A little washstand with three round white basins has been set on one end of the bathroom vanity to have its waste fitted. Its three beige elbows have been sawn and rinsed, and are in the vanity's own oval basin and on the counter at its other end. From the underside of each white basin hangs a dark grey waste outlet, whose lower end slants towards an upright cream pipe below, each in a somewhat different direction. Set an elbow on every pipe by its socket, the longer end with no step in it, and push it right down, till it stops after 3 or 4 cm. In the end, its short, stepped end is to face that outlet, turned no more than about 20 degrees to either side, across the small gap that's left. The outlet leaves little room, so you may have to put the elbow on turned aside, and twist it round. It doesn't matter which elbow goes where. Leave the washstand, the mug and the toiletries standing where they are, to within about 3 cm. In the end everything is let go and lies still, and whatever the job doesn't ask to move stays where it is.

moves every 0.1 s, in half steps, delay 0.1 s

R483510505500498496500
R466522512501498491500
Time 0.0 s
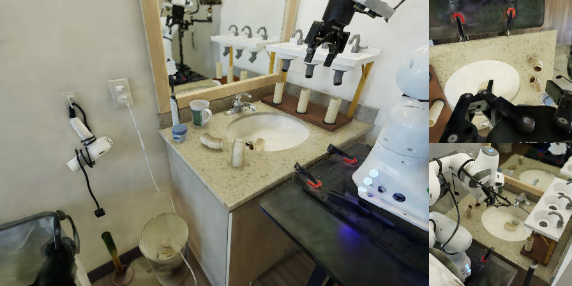C533 R578540417478597491413476457088e649463319

R442536518501496487500
R423548524499494483500
R427542522498496486500
R421542523498496486500
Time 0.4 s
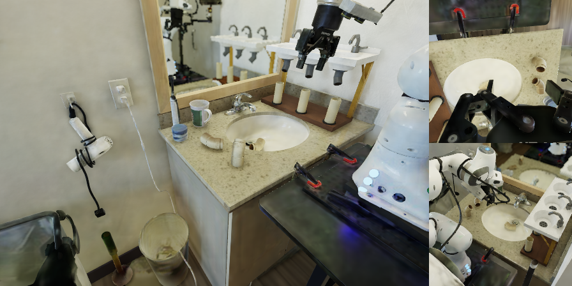C533 R571545419485599493413484453088e645458324

R415542525498496486500
R411542525500496485500
R406548525502496484500
R404550525503494486500
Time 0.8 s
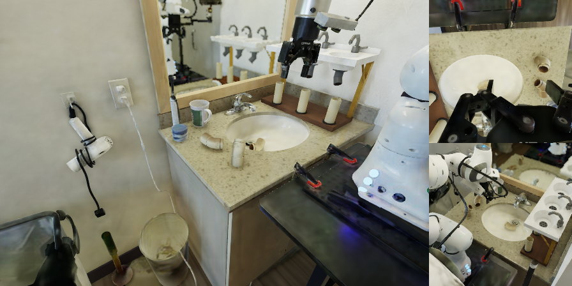C533 R561552421493600494414491451088e637450335

R404554525505494485500
R425540523503496488500
R427542522505496487500
R423544524508494488500
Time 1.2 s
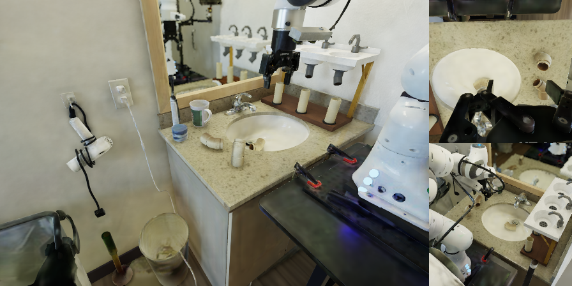C533 R550559423499600496415497448088e626446346

R416548523510494487500
R430540519507496491500
R427544518507494491500
R424548520509494492500
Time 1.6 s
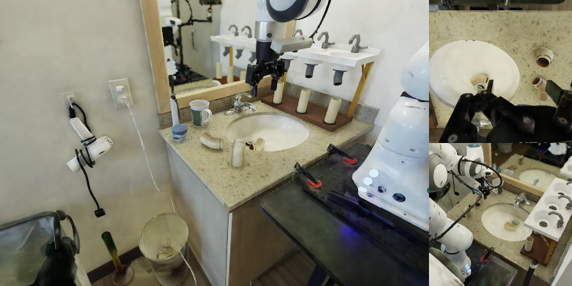C533 R540566425504600500417504445088e618444356

R415552519513492490500
R428544515510496493500
R426546514509496496500
R423550518512494497500
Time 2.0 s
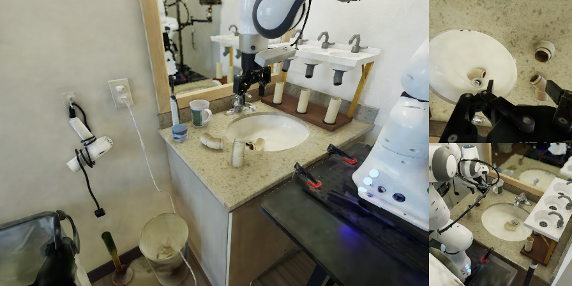C533 R532572426507600506419509442088e610444363

R416554516514492496500
R429546513510496498500
R426550510511496500500
R420552512512494502500
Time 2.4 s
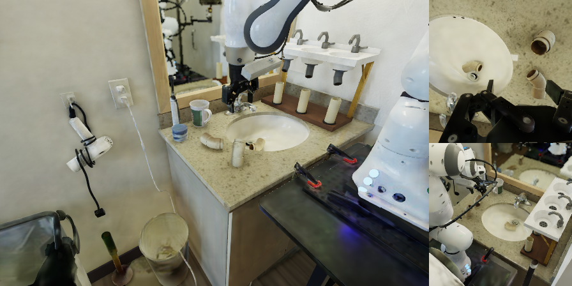C533 R522579427509599513422515439088e602447373

R413556511515494500500
R429546506511496500500
R426550505512496502500
R421552510512494503500
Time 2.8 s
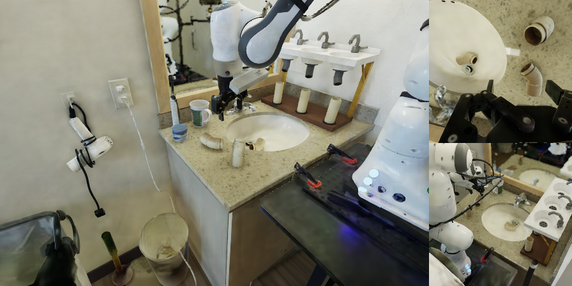C533 R513586427509598519424519437088e594450381

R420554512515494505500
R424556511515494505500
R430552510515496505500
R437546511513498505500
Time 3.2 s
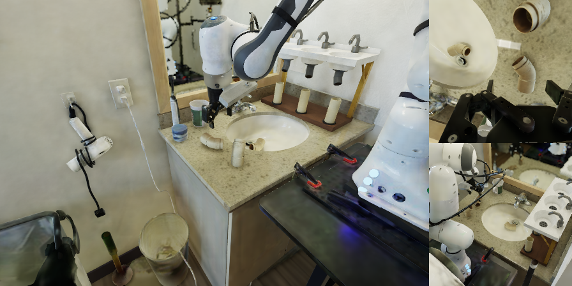C533 R504594427506596527427522436088e587455386

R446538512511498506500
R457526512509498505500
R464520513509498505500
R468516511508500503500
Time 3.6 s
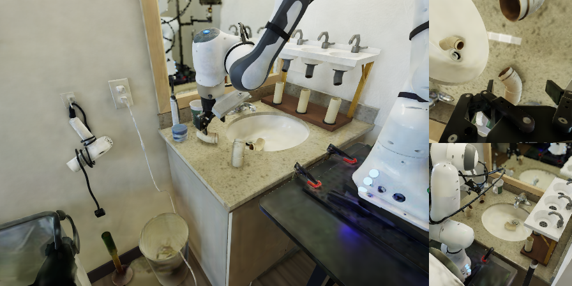C533 R498599427504595530427524436088e582458389

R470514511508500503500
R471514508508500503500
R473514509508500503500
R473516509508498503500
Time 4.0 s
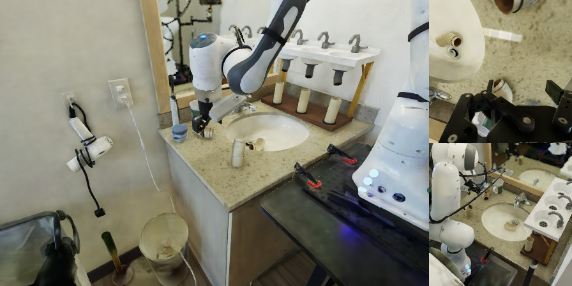C533 R496601428504595532427525436088e579460390

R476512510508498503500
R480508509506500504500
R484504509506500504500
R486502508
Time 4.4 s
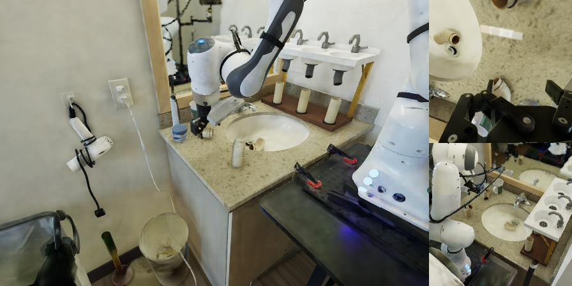C533 R494602428503594534428526436088e577461390

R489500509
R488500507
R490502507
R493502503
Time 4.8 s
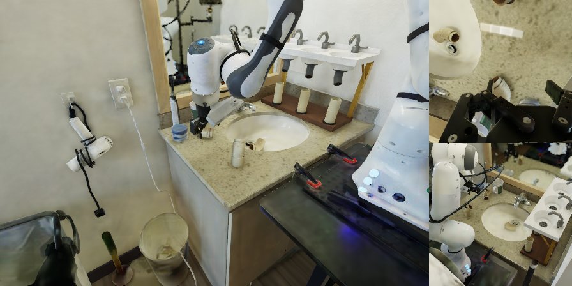C533 R493602429502593536427526436088e577462390

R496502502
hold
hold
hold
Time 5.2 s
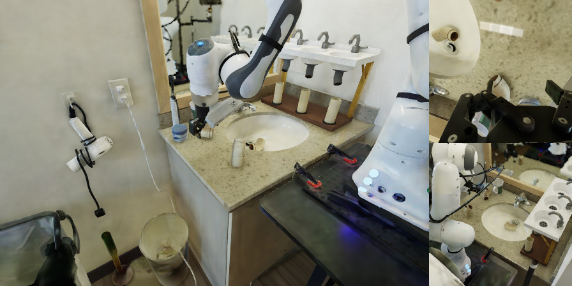C533 R493602429502593536427526437088e576462390

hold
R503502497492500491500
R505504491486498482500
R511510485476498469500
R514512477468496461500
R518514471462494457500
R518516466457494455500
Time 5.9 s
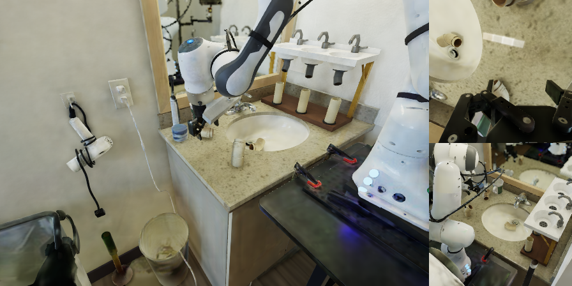C533 R494603427515595526432529433088e574465392

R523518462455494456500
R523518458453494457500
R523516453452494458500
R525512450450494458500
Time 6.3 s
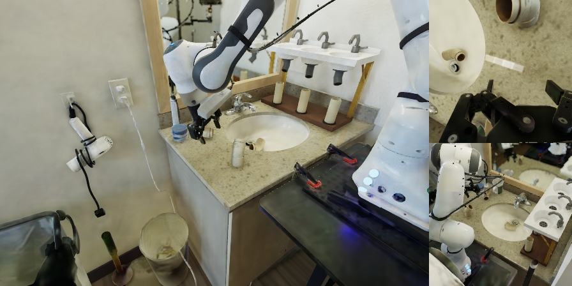C533 R498606424532594513439531427088e570471396

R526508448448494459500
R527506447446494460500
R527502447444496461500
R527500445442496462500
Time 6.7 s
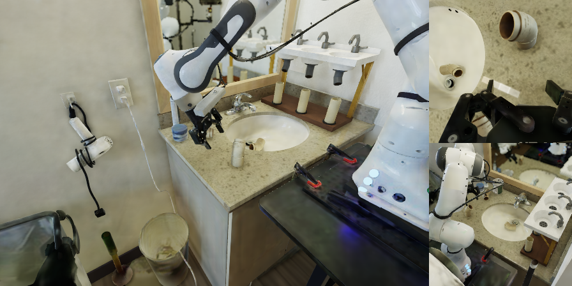C533 R504608418553585494448527419088e564481401

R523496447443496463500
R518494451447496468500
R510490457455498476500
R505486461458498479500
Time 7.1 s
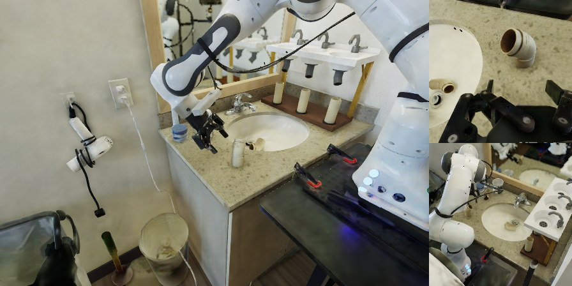C533 R509610414565573481453519414088e559491405

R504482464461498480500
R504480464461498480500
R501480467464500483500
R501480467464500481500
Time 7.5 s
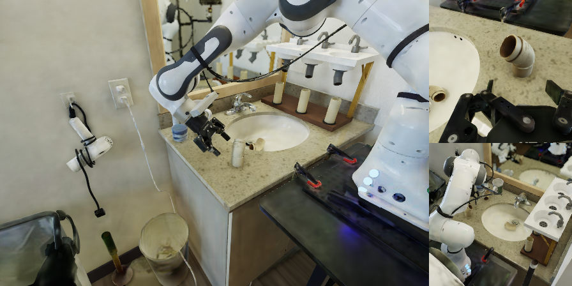C533 R511610411574562473457512411088e555501406

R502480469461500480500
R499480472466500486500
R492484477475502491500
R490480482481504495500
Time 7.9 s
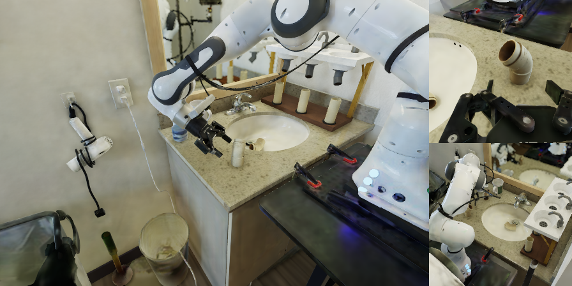C533 R513611409579553468458507409088e553509406

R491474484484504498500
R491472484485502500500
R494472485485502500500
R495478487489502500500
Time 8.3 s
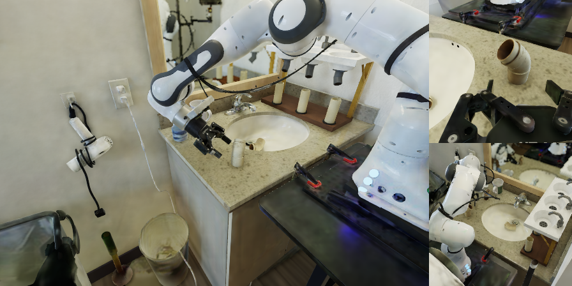C533 R512609408579551465457503410088e552511406

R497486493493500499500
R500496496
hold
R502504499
